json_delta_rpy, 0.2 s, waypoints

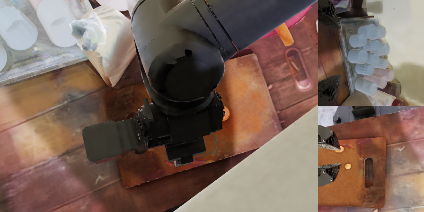R 238 -10 63, -1 1 -100, 99 -10 -1, 28. L 370 333 184, 78 -23 -59, -26 -96 2, 92. Camera 162 49 835, 19 -7 -98, -35 -94 0

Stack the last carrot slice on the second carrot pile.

{"right": {"position": {"x": 17.5, "y": 5.2, "z": -10.0}, "rotation": {"roll": -0.1, "pitch": -0.3, "yaw": -6.6}}}
